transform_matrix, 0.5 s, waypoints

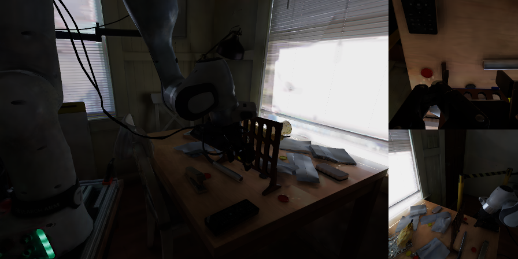R 500 120 111, 33 9 -94, -39 92 -5, 72. Camera 260 -430 422, 15 94 -31, 99 -16 0
matrix: -0.861 -0.385 0.331 0.500 -0.377 0.922 0.090 0.120 -0.340 -0.047 -0.939 0.111; gripper: 0.072

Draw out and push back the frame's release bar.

matrix: -0.708 -0.409 0.575 0.510 -0.317 0.912 0.259 0.229 -0.631 0.001 -0.776 0.152
